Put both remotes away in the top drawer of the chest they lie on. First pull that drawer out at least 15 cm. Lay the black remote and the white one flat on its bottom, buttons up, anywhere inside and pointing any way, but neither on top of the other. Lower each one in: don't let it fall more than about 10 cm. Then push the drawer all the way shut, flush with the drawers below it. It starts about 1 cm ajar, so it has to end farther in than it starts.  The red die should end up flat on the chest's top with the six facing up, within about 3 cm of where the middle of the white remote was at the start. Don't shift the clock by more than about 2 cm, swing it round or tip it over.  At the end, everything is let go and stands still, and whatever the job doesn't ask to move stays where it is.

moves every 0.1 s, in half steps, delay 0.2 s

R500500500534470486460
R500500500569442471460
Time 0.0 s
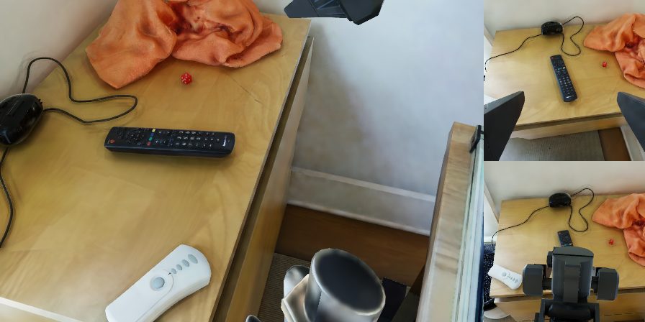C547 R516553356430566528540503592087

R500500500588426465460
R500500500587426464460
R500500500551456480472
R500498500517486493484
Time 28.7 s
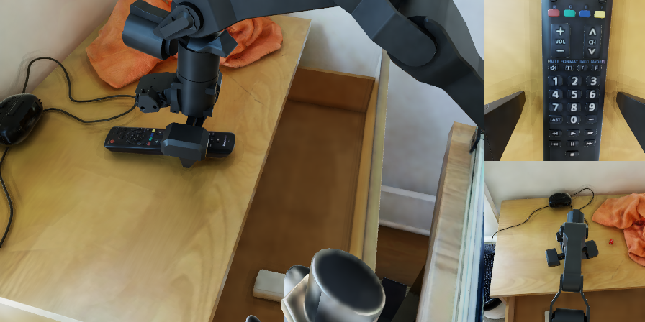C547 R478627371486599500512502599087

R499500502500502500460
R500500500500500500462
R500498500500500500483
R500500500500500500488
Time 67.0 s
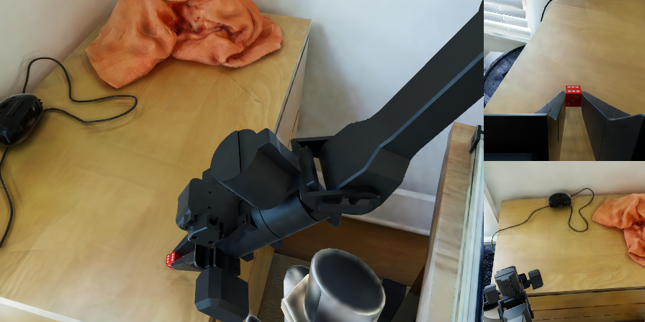C547 R479620314422563497498503600012

R491500475499494520490
R491504477500494518490
R491506482500496513490
R495514488500498509490
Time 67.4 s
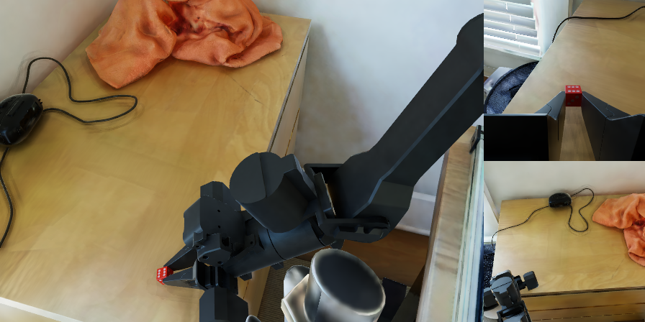C547 R477620309414551493494503600012

R497518496
R500524500
R500518500
R500514500
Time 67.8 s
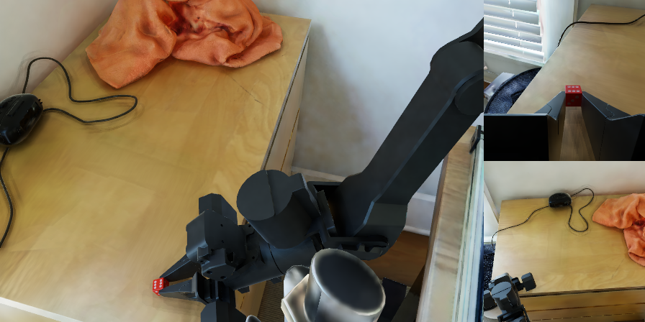C547 R476623307411546492492502600012

R500508500
R499504502
R500502500500500500533
R500502500500500500533
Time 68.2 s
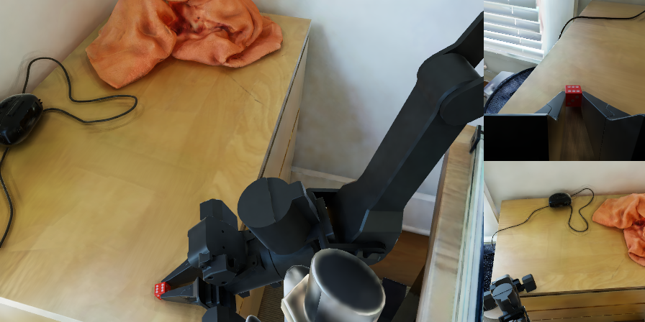C547 R476625307411546492492502600011

R502502501500500500529
R500500500500500500507
hold
hold
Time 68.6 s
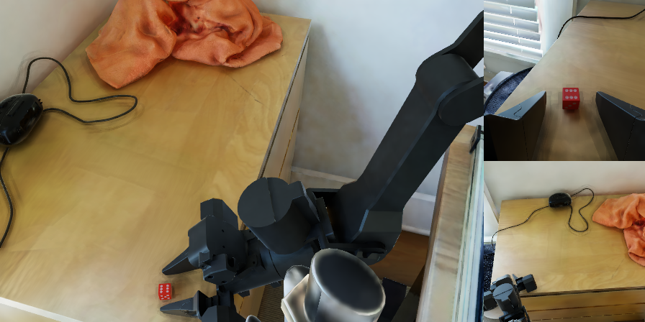C547 R476625307411546492492502600046

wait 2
R508476502
R515454501
R529444501500500500521
R538444504500500500521
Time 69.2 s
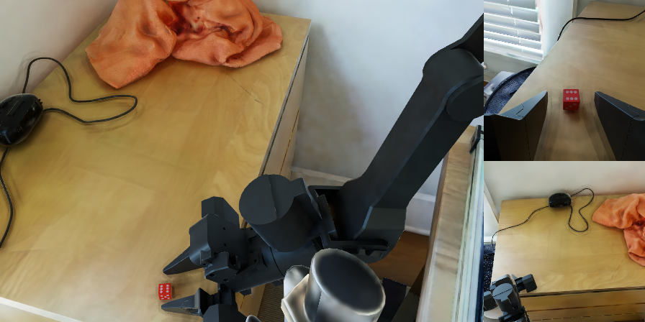C547 R477623307411546492492502600044

R543446504500500500532
R543448504501500498518
R526468502500500500511
R509488500
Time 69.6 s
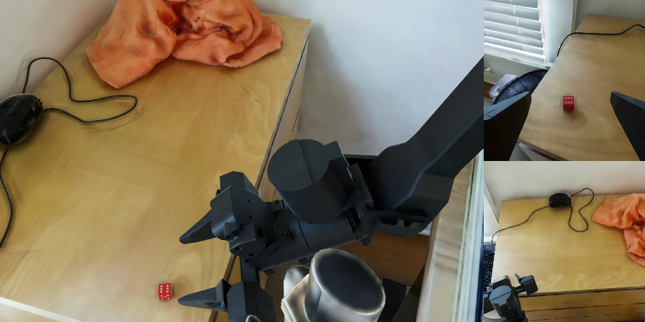C547 R484611308411546492492502600082

hold
hold
hold
hold
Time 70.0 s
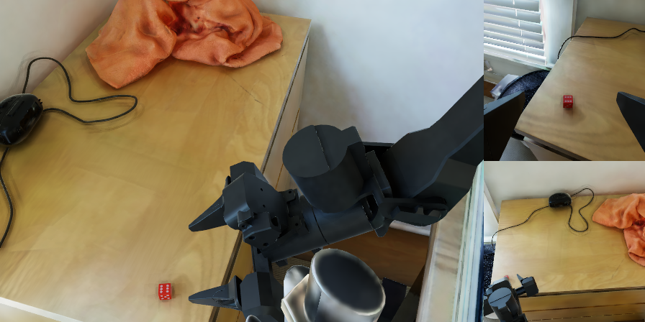C547 R486609308411546492492502600087

hold
hold
hold
hold
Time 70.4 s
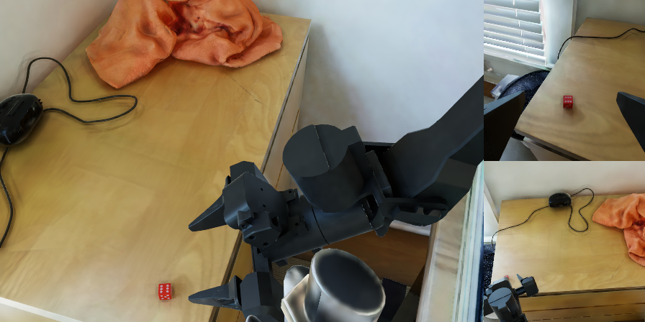C547 R486608308411546492492502600087

hold
hold
hold
hold
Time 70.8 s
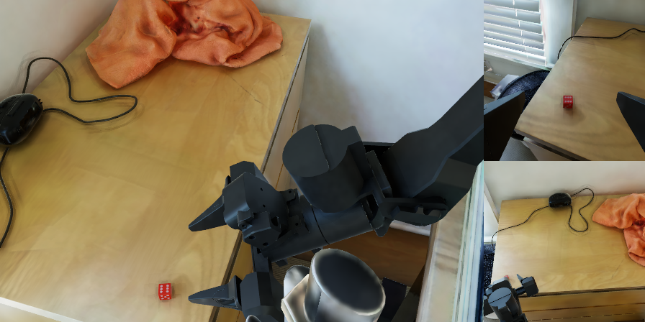C547 R486608308411546492492502600087

hold
hold
hold
hold
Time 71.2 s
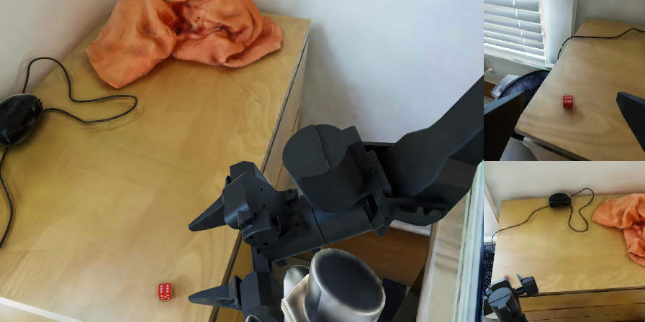C547 R486608308411546492492502600087

done
